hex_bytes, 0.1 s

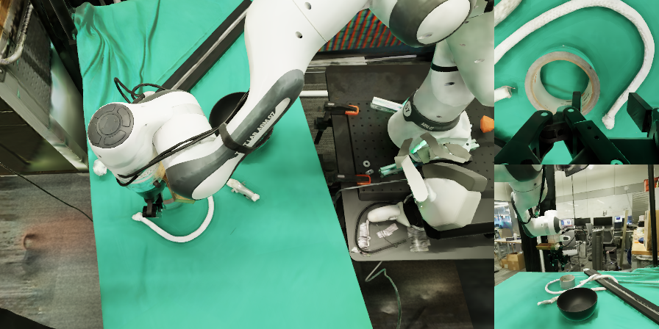R -192 793 284, 1 100 6, -2 6 -100, 47. Camera 890, 0 91 42, 100 0 0

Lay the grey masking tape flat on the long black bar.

7FB7F98AC800800800699
